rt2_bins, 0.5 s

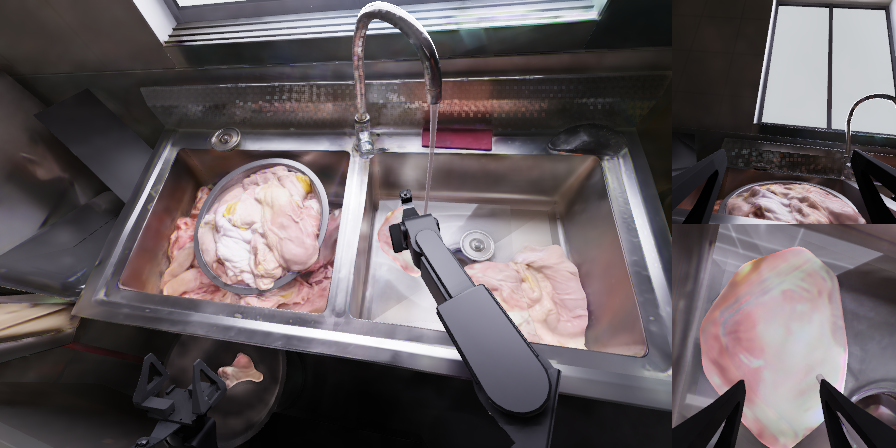R 675 -153 -139, 32 9 -94, 29 -96 1, 58. L 300 235 85, 74 10 67, 4 -99 10, 99. Camera 322 -139 630, 43 21 -88, 15 -97 -16

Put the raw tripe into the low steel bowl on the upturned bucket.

0 128 128 121 128 129 128 102 128 128 128 128 128 128 0
